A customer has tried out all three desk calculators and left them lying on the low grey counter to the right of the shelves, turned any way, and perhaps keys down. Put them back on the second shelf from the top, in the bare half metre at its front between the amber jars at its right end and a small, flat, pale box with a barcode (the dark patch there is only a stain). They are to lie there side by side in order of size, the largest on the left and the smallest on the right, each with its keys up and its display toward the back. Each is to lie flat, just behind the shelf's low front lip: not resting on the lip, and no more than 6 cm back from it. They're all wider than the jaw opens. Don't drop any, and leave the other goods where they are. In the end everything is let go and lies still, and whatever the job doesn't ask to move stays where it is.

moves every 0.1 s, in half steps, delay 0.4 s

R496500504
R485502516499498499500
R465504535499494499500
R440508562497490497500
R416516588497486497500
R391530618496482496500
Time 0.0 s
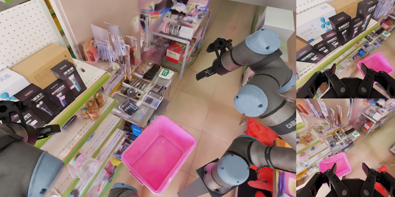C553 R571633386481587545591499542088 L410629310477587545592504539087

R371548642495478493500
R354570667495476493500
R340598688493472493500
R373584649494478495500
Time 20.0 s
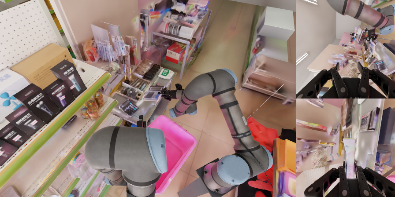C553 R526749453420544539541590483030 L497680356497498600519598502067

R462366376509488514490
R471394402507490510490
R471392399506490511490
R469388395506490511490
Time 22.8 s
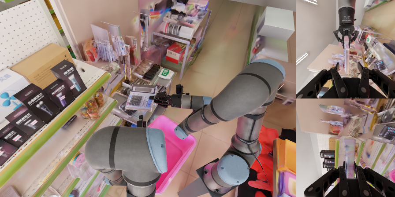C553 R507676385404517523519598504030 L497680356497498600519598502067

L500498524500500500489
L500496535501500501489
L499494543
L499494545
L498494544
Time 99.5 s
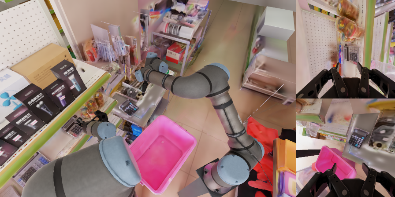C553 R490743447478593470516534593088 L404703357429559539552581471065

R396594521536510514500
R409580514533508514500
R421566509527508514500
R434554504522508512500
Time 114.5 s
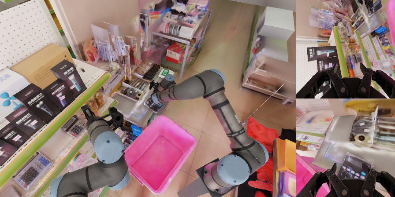C553 R509781462449586496526520595088 L439650342451556567533583455080

R539500496476538514500 L506480497501506501500
R534502496481534512500 L504482498
R538502494476536514500 L507478498501506501500
R539502496475538515500 L507476498500506500500
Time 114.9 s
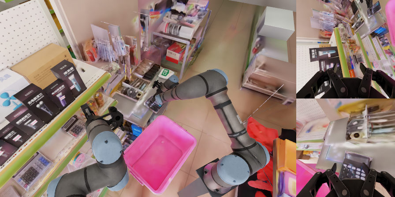C553 R513780461443582498538529588088 L439647341452556568532583454080

R534502496478532512500 L506478500500506500500
R538502494476536514500 L504478498500506500500
R541502494474538514500 L504478498500506500500
R535502494476532514500 L504482498
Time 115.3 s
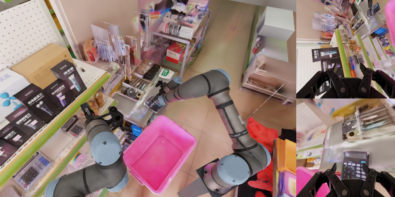C553 R517780461438579499549539578088 L440645341453555569531583454080

R538502494475534515495 L506480497500506500500
R539502496474536517495 L506480497501506501500
R534502496476530514495 L504482498
R538502494474532517490 L504480498501506501500
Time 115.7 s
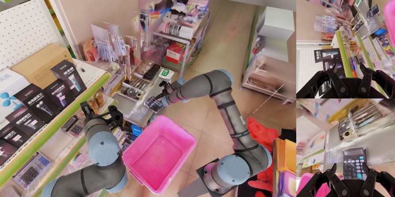C553 R521779461434575501557549566088 L441643341455555570530583454080

R541502494471534517500 L506480500
R535502494475530515500 L504482498
R538502494472532515500 L504480498500504500500
R539502496471534517500 L506480497500506500500
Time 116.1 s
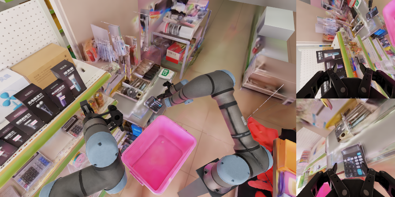C553 R525779461430571503562559552083 L441640341457555572528584453080

R534502496475528515500 L504482498
R537502496471530517500 L507478498500506500505
R539502496470532518500 L507476498500506500505
R535502494474528517500 L507478498500506500505
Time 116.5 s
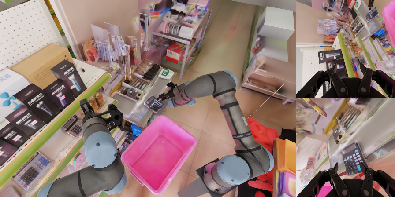C553 R530778460425566506563568537078 L442638341458554573527584453080

R538502494471530517500 L506478497501506501506
R541504494468532520500 L506478497501506501500
R535504494474526517500 L504482498
R537510496471528520500 L504480498500506500500
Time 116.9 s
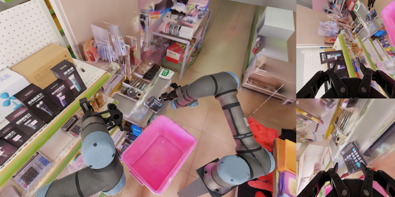C553 R534778460422562508562576520078 L443636341460554574526584452083

R538514494467530521500 L506478500500506500500
R531516496472524518500 L504482498
R524524498474522517500 L504480498499506501500
R518532501477520517500 L506480497
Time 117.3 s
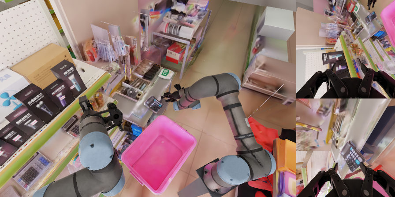C553 R538777460418557511557582504078 L444633341461554575525584452086

R514540499477518517500 L506478497501506501500
R513542501477516517500 L506478497
R508536500482512513500 L504482498
R506534500485510511500 L504486498500504500500
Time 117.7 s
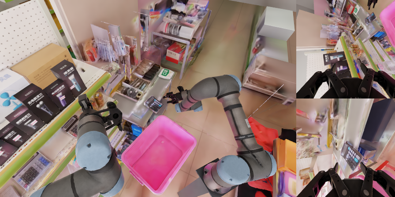C553 R542779459415552513551586489078 L444631341463554576523584452086

R503534500489508509500 L503490500
R500534500490506507500 L501492499
R500534500492506506500 L501492499
R499532501492504506500 L501494499
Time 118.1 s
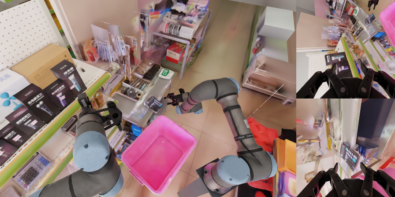C553 R543783459413547514544587478078 L445629340464553577522585452086

R499530501493504505500 L501494499
R499528501493504505500 L501494499500502500500
R500524500493504505500 L501494499
R500522500494502503500 L501496499
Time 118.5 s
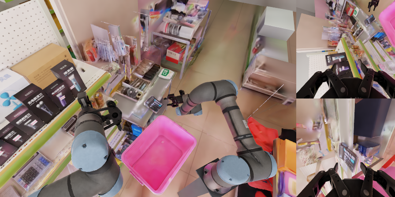C553 R543787460412545515541588474078 L445628340465554577522584451086

R500520500496502504500 L500496500
R499520499
R499518499497502503500 L500496500
R499518499
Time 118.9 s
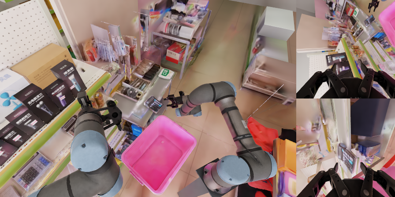C553 R543790460411544515539588471078 L445627340466554577522584451086

R500516500496502502500
R500514500
R500514500 L500498500
R500514500496502502500
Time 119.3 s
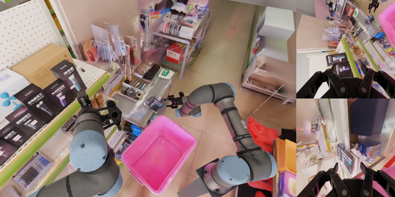C553 R543791460411543515537588470078 L446627340466553577522584451086

R501514499
R501514499 L501498499500502500500
R501512499497502503500
R500512500
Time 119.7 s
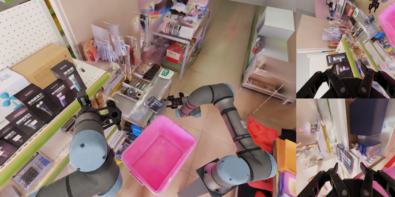C553 R543793460411543515537588469078 L446626340466554577522584451086

R500512500
R500512500497502503500
R500512500 L500498500
R500510500
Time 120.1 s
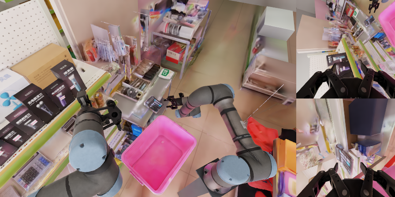C553 R543794460411542515536587467078 L446626340466554577521584451086

R501508499
R501508499
R501506499
R501506499
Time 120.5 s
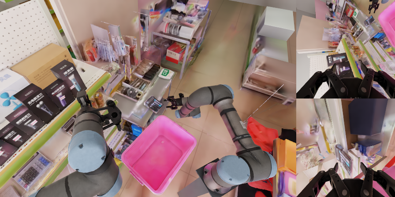C553 R542795460410541515535588466078 L446626340467554578521584451086

R499504499
R500502500
hold
hold
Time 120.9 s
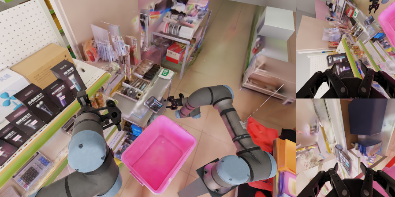C553 R543795460410541515534588466078 L446626340467553578521585451086

hold
R487500502
R476502502
R465502506
R459504506
R455504507
R452506508
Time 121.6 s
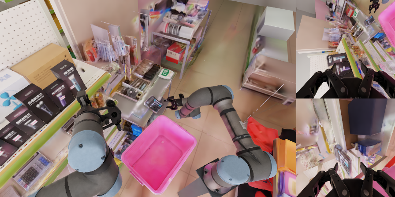C553 R542796460410541515534588466078 L446626340467554578521584451086

R451506506
R454506506
R452506508
R452506508
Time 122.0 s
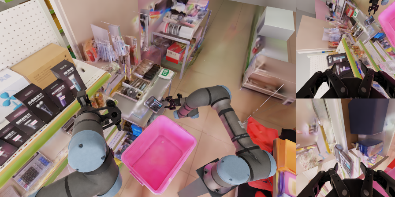C553 R537796461410541515534588466078 L446626340467554578521584451086

R451504506
R452504508
R463492504
R475480504
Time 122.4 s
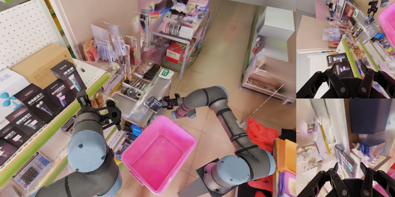C553 R532797462410541515534588466078 L446626340467554578521584451086

R486468501
R493456502
R499454501500500500493
R500454500500500500493
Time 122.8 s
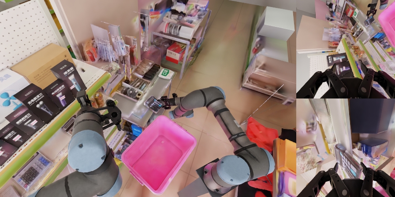C553 R527797462410541515534587466078 L446626340467553578521584451086

R503460500499500499476
R506464500499500499476
R510468498500500500464
R514472497500500500466
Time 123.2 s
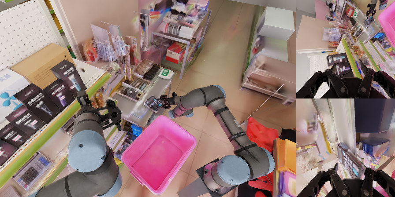C553 R526792462410541515534587466078 L446626340467553578521585451086

R517474494500500500461
R518474489500498500466
R514474491500498500461
R508474494500500500466
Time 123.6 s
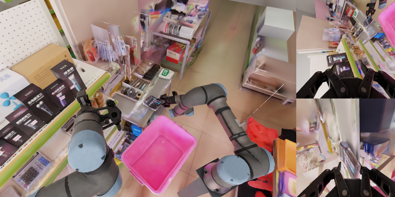C553 R527789462410542515535587465054 L446626340467553578521585451086

R506474497500500500476
R504476498500500500477
R507434498500500500478
R511392497500500500478
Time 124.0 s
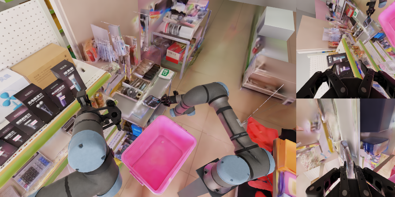C553 R529786461410542515535587465023 L446626340467553578521584451086

R509354484501500501490
R507330471503500503481
R503362473503498503481
R495364452505498507481
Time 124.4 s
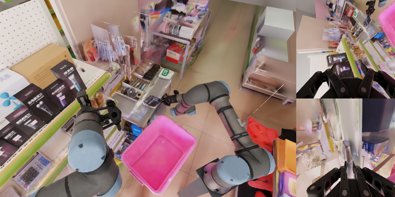C553 R529779461410542515535587465020 L446626340467553578521584451086

R486364435507498510490
R475360412509496511490
R467354394512496514490
R472386412509496511490
